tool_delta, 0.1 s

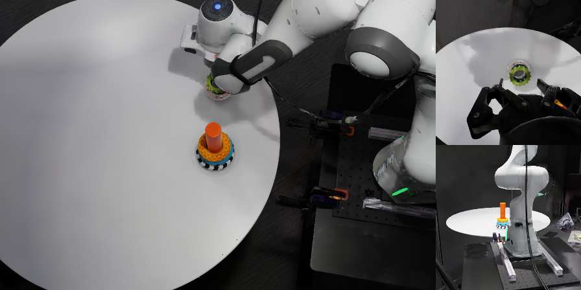R -6 1406 629, 0 100 0, 54 0 -84, 88. Camera 1489, 0 96 29, 100 0 0

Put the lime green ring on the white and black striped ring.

R501504454499500500499
